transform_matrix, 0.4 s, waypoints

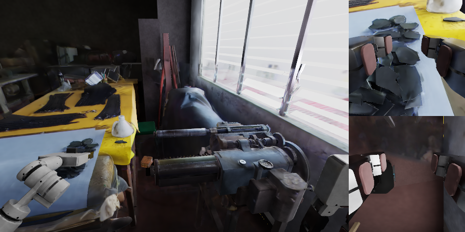R 363 -446 77, 0 0 -100, -5 -100 0, 101. L 837 519 46, 87 18 -47, 13 -98 -14, 71. Base. Head 0 23. Camera 49 0 599, 92 0 -38, 0 -100 -1
right matrix: 0.999 -0.048 0.001 0.363 -0.048 -0.999 0.002 -0.446 0.001 -0.002 -1.000 0.077; gripper: 0.101
left matrix: 0.483 0.128 0.866 0.837 -0.064 -0.981 0.181 0.519 0.873 -0.143 -0.466 0.046; gripper: 0.071
base: 0.000 0.000 0.000
head: 0.000 0.395

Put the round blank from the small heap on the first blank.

right matrix: 0.999 -0.047 0.000 0.363 -0.047 -0.999 0.001 -0.446 0.000 -0.001 -1.000 0.077
left matrix: 0.501 0.173 0.848 0.836 -0.039 -0.974 0.222 0.517 0.865 -0.144 -0.481 0.040; gripper: 0.075
base: 0.000 0.000 -0.003
